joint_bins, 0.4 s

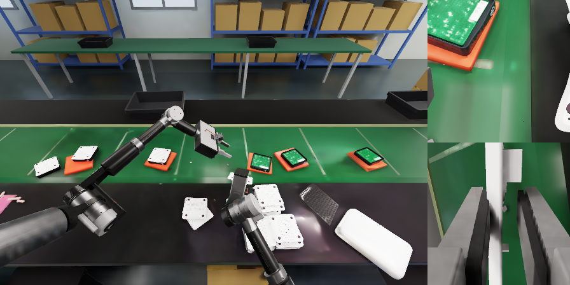R joints 109 -107 -119 -91 -45 77 134, 597 -113 145, 78 -25 -57, -54 18 -82, 9. L joints -138 -101 128 -55 -61 66 54, 727 -61 199, 6 -78 -62, -100 -7 -1, 58. Torso joints 552. Base. Head 0 42. Camera 144 -1 771, 74 0 -67, 0 -100 0

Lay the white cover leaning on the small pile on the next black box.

128 128 128 128 128 128 128 0 128 128 128 128 128 128 128 181 128 137 115 128 128 128
